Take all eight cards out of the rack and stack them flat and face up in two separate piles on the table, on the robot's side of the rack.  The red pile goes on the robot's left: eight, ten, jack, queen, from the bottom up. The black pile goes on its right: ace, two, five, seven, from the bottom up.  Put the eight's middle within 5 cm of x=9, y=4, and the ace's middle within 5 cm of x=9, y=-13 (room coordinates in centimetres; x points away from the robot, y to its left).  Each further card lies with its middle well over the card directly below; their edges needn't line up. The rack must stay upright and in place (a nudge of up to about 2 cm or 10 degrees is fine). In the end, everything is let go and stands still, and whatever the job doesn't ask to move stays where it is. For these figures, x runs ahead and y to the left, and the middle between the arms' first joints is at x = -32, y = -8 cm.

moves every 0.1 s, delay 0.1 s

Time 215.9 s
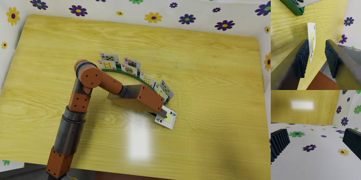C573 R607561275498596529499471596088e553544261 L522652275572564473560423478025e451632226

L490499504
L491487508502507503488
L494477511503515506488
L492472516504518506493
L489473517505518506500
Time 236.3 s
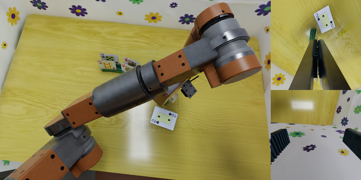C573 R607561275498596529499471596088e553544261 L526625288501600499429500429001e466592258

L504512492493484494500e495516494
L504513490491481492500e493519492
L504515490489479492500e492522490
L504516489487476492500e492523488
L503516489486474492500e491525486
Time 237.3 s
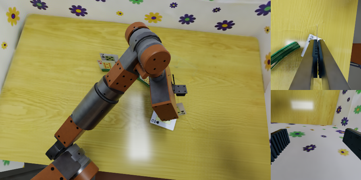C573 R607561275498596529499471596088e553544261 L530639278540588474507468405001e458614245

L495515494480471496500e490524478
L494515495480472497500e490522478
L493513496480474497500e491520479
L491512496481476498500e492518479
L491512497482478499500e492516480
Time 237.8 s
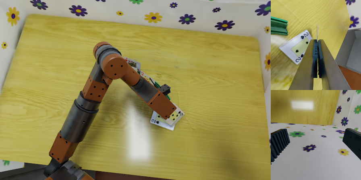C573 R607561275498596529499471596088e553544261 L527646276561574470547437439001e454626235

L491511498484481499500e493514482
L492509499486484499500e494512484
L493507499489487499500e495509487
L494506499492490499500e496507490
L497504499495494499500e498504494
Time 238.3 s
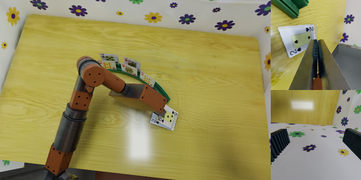C573 R607561275498596529499471596088e553544261 L524650275571565473560424473001e451632227

L499501499e499501498
hold
hold
hold
hold
L499500500500500500524
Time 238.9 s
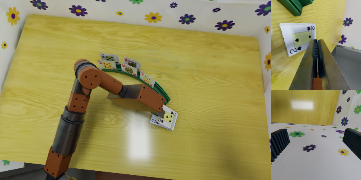C573 R607561275498596529499471596088e553544261 L523651275572564473560423478001e450633225

L499500500500500500524
L498502501500500500517
L496504502
L492502503
L489499504
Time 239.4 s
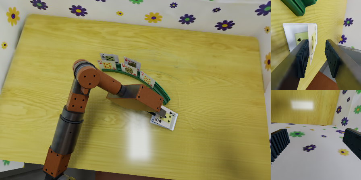C573 R607561275498596529499471596088e553544261 L522652275572564473560423478025e449632227

L480487518505507503500
L472475532509514506500
L469468540511515507500
L468469540511515507500
L468469540510515506500
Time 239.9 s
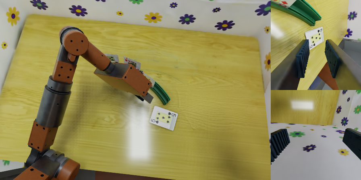C573 R607561275498596529499471596088e553544261 L509642288561573469560432458025e442621244

L468468540510515506500
L468468539511515507500
L469468539511515507500
L482481523506508504500
L495493507
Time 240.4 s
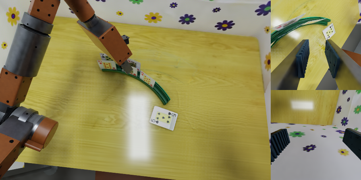C573 R607561275498596529499471596088e553544261 L494627307544584469551448431025e435598264

hold
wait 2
L499501502502502500500e498499501
L497503506508508503500e495495504
L493506512514515506500e491488507
L489508517518522509500e488483510
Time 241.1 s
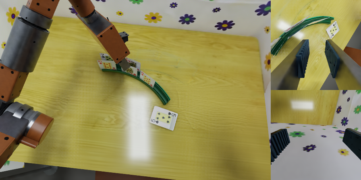C573 R607561275498596529499471596088e553544261 L492628310538588472546456423025e433594266

L485510520520526512500e486480511
L482511521520528513500e485479510
L479511521517528513500e485480509
L479511518514526513500e487481508
L482508514510520511500e490485506
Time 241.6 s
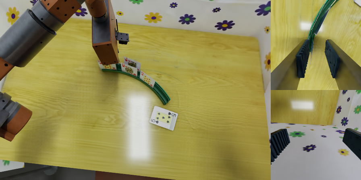C573 R607561275498596529499471596088e553544261 L484634320509599493505492400025e427584271

L488505509506512507500e495491503
L495501504502505503500e498496501
hold
hold
hold
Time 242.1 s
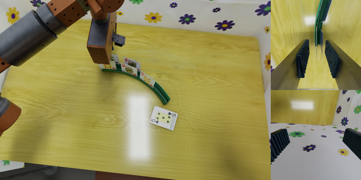C573 R607561275498596529499471596088e553544261 L480636323500600500489500401025e424581272

hold
L500506500500500500490
L499511501500500500490
L499512500500500500489e507517494
L500510500500500500493e510519493
L502507498499500499488
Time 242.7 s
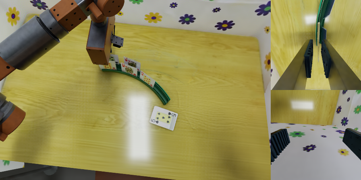C573 R607561275498596529499471596088e553544261 L479639324499600500490500401011e425584271

L501502499500501500491
hold
hold
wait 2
L500496500
L500492500
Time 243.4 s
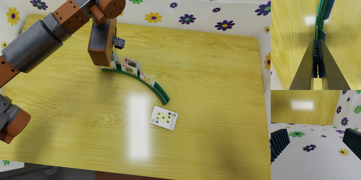C573 R607561275498596529499471596088e553544261 L479640324500600500489500401001e426586270

L500490500
L500490500e506501499
L500490501e507502499
L502491500
L501484500
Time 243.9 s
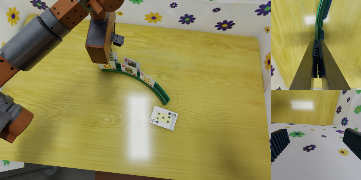C573 R607561275498596529499471596088e553544261 L479635324499600500489500401001e428585271

L501476500
L501460501
L500447501
L507454482
L513465463e513509497
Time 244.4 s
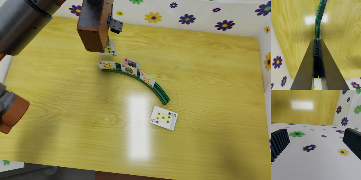C573 R607561275498596529499471596088e553544261 L479617322499600500489500401000e430577273

L515471456500492499500e521517493
L517472455500483499500
L511484475500490499500
L505496494
hold
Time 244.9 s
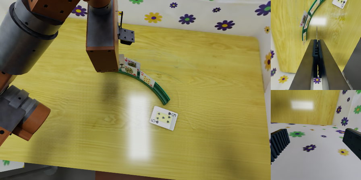C573 R607561275498596529499471596088e553544261 L486604304500600500503500400001e438582271

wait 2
L503505499499498499500e501504499
L512517494496494495500e502516494
L523533487492488489500e503532487
L533546479488481484500e503546479
L539553472484476482500e504555471
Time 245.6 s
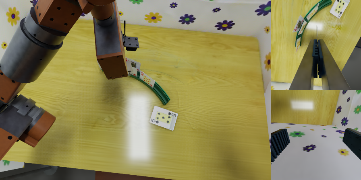C573 R607561275498596529499471596088e553544261 L492614301512599493517491402001e438591267

L541554468480473482500e505559463
L541552466477470482500e506559456
L539548465475468483500e506557450
L534543467473469485500e506551448
L527536471474472488500e505542450
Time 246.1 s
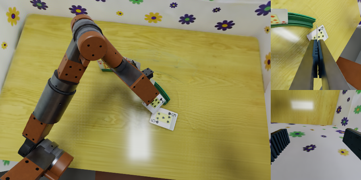C573 R607561275498596529499471596088e553544261 L514640285553581475554445436001e441619247

L520529476477476491500e504533455
L514521481482482493500e503524464
L507513489489489496500e502514477
L502505496496496499500e501505491
hold
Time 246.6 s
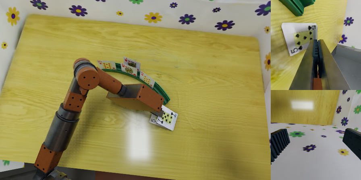C573 R607561275498596529499471596088e553544261 L522651275571565473561424478001e443633228

hold
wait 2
L500500500500500500524
L500500500500500500524
L498502501500500500517
L496504501
